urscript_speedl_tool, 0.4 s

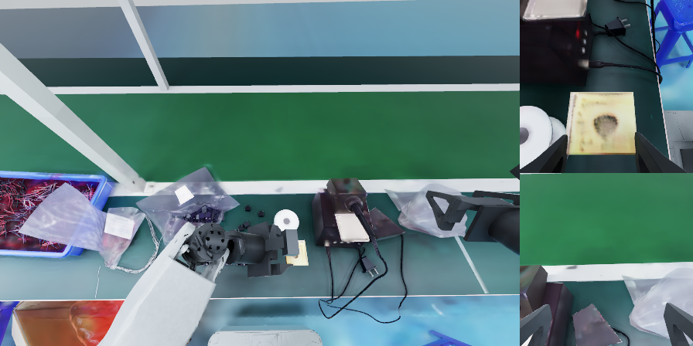R 382 348 168, 1 56 83, 100 1 -2, 89. L 63 491 91, 76 65 5, 3 4 -100, 51. Camera 605, 0 84 54, 100 0 0

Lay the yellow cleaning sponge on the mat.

speedl(in_tool([0.000, 0.000, 0.000, 0.00, 0.00, 0.00]), a=5) # right
rq_move(0) # right
speedl(in_tool([-0.177, 0.087, 0.049, 0.00, 0.00, 0.00]), a=5) # left
rq_move(118) # left
